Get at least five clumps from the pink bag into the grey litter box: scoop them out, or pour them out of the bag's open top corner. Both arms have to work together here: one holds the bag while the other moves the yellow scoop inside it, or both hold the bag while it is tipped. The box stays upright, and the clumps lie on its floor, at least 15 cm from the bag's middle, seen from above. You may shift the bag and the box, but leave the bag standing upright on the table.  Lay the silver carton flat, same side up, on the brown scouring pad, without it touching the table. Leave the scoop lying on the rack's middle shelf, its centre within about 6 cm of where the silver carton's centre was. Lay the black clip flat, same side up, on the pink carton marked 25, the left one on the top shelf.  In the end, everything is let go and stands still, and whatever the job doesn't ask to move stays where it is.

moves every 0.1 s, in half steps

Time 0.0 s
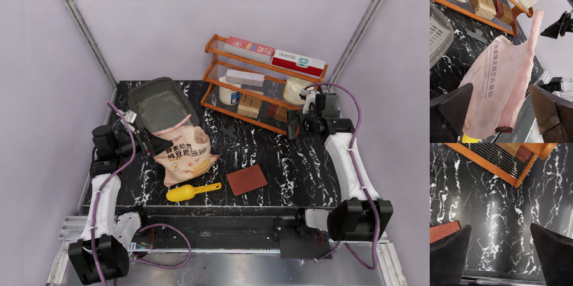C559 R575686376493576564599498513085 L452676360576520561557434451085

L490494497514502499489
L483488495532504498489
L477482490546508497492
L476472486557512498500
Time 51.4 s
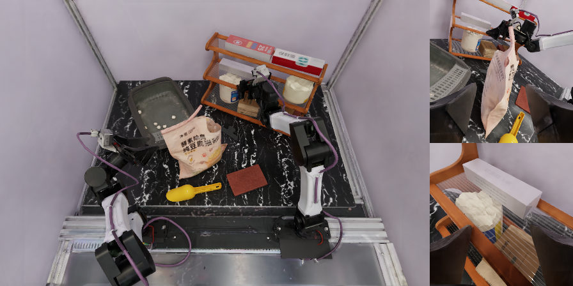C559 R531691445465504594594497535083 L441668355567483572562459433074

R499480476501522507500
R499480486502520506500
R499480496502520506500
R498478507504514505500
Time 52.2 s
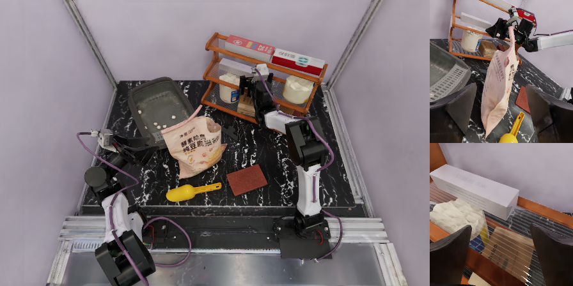C559 R536691449491505599600498510083 L441668355567483572562459433074

R471476512508492504500
R469476509508492504500
R469474509508492504500
R469474512508492504500
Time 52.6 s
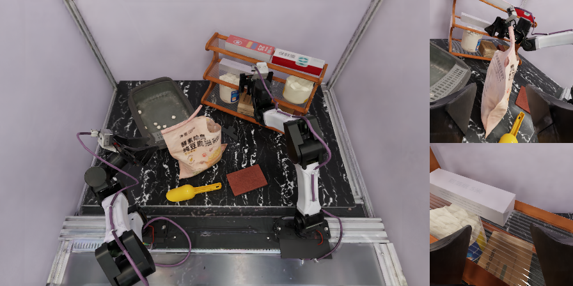C559 R537691452494505600600498506083 L441668355567483572562459433074

R467474510508490504500
R465476504507488502500
R465476497507486502500
R465474494507486502500
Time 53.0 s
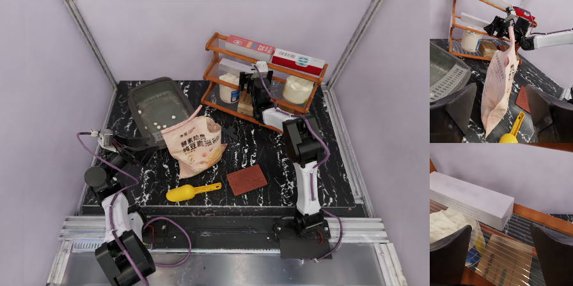C559 R537691454496504600600498504083 L441668355567483572562459433074

R464474493507484502500
R464476493507486502500
R464474493507484502500
R465476494507486502500
R471476495505488503500
R473476495505488503500
R482478496505492503500
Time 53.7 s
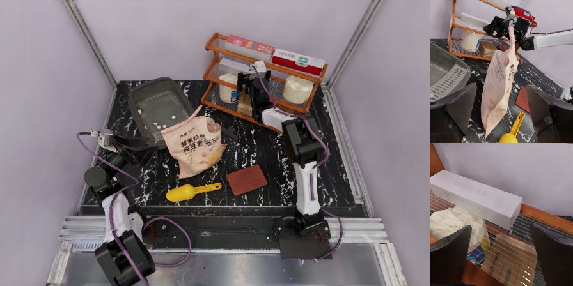C559 R534691453492504600600498509083 L441668355567483572562459433074

R493478498505496503500
R503478500505500503500
R506478501505502503500
R506480501505502503500
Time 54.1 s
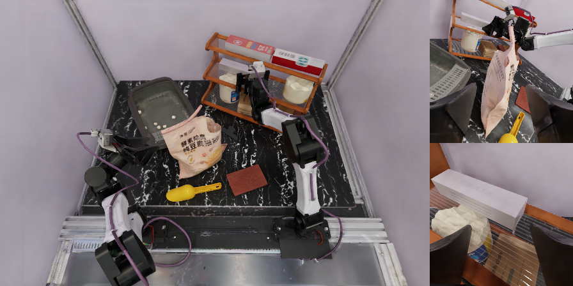C559 R533691453490504599599498510083 L441668355567483572562459433074

R504480499505502503500
R504480499505502503500
R503482500
R503484500
R502486499
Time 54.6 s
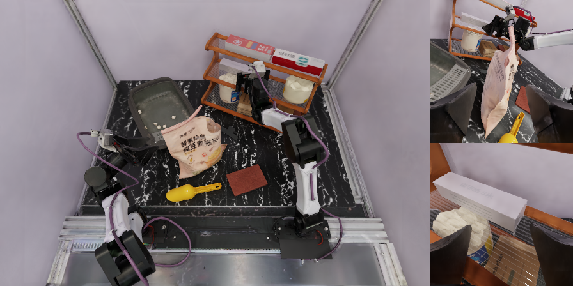C559 R533690453490503599599498510083 L441668355567483572562459433074

R502488499
R502490499
R502496499
hold
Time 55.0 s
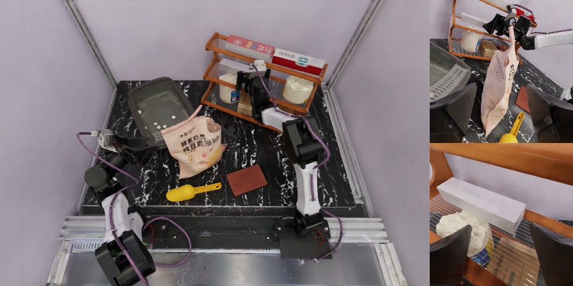C559 R533688453490501599599499510083 L441668355567483572562459433074

R500508500
R500508500
R500508500
R497508505
R493508508
R488508514
R486508521
R482518522
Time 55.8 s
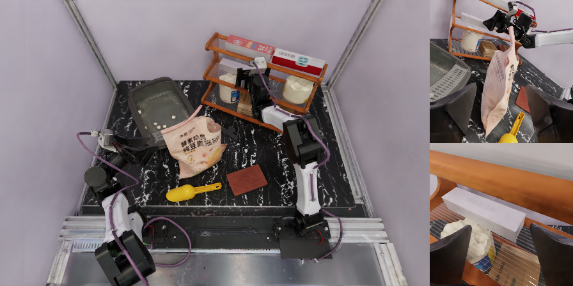C559 R533684454490498599599500510083 L441668355567483572562459433074

R478538520492502496500
R471540515492498493500
R466540512492496493500
R462540504492490493500
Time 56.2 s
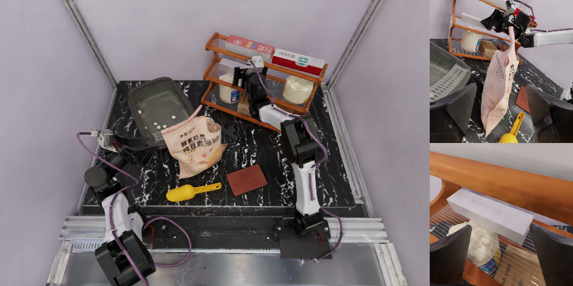C559 R529684455490498599599501510083 L441668355567483572562459433074

R461540502491488492500
R456540499491484492500
R449540497491480492500
R444540493491478492500
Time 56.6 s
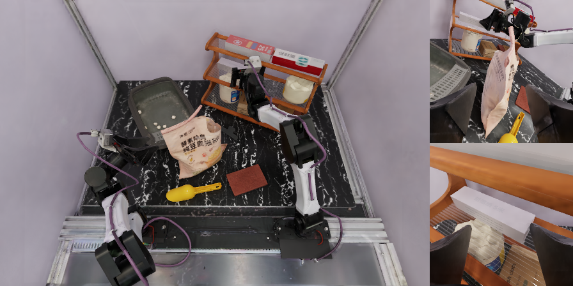C559 R526684455486499599599501514084 L441668355567483572562459433074

R444540490491476492500
R452540484489476493500
R458540479488476491500
R466540473488474491500
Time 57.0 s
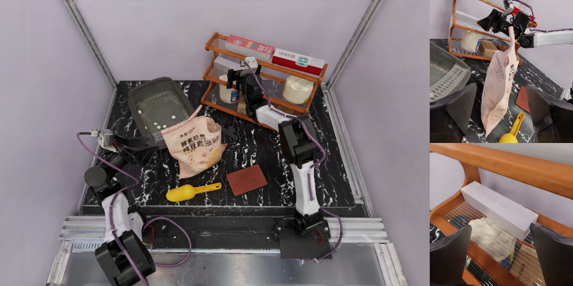C559 R521684453479499598598501521084 L441668355567483572562459433074

R473540468488476491500
R478538469488480491500
R478534472489480493500
R479532473491480495500
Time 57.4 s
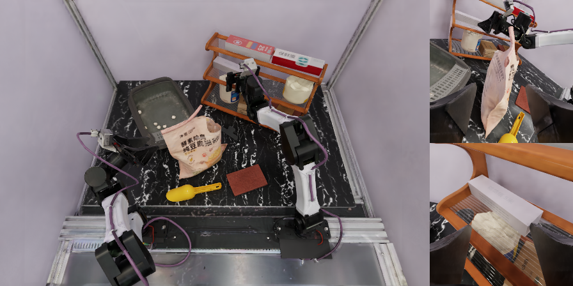C559 R519685451472501596596500528084 L441668355567483572562459433074

R479532473491480495500
R479532470491478495500
R477530470493478495500
R479530473493480495500
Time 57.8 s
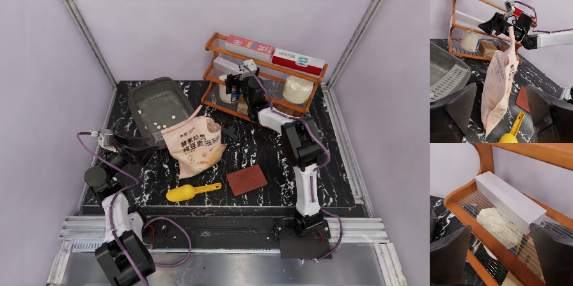C559 R517685448467502594594500533084 L441668355567483572562459433074

R478528479493482495500
R483528485493486495500
R487528487495488497500
R493528491495492497500
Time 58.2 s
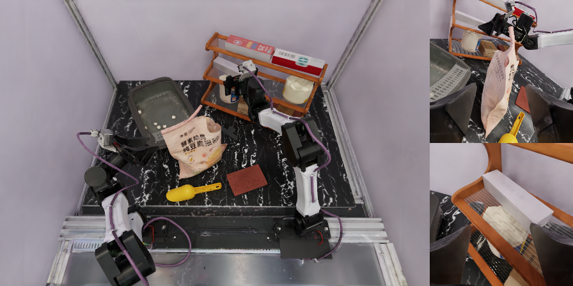C559 R515686446462503593593500538084 L441668355567483572562459433074

R495528491495494497500
R498520494495496497500
R500512497
R502508499
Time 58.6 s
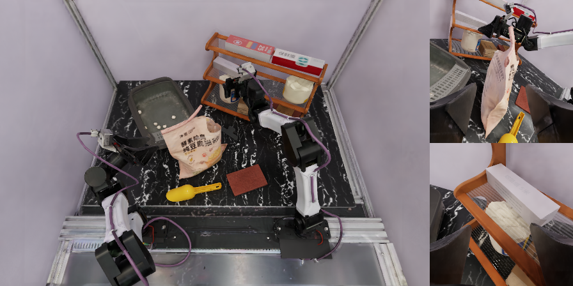C559 R515688445460504591592500540084 L441668355567483572562459433074

R503506500
R503506500
R503506500
R503504500
R503504500
R503504500
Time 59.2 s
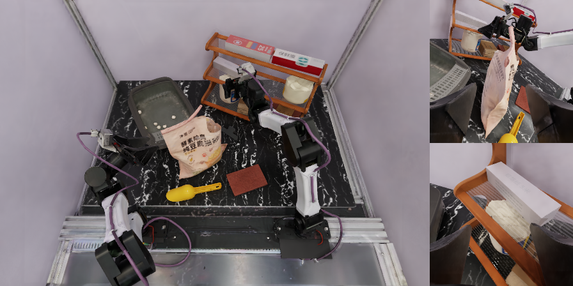C559 R515689445460505591591500540084 L441668355567483572562459433074

hold
hold
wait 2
R508498494503504500500
R516498485503506500500
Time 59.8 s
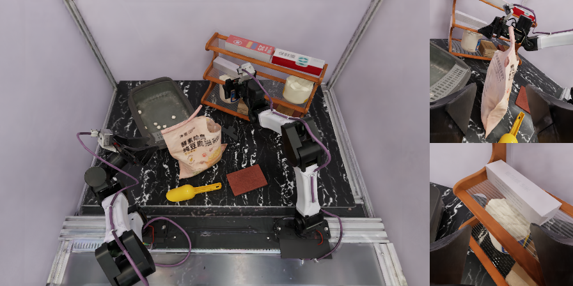C559 R515690444460507591592500540084 L441668355567483572562459433074

R525496480506510498500
R535480483512514499500
R536472504514518499500
R538470526516522498500
